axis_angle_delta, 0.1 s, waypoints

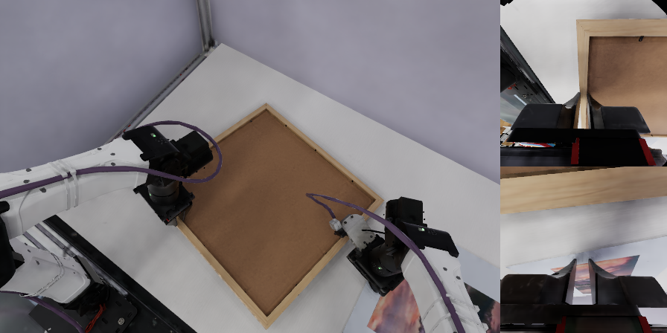R 374 -185 14, 0 4 -100, 96 -29 -1, 26. L 227 254 73, -8 19 -98, 97 -20 -12, 15. Camera 137 -6 756, 37 26 -89, 57 -82 0

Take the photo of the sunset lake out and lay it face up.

right position: 0.0 0.3 -0.8; rotation: 0.27 0.91 -0.31 1.0; gripper: 2.7
left position: 1.2 2.0 0.0; rotation: 0.12 -0.82 0.57 0.6; gripper: 0.0
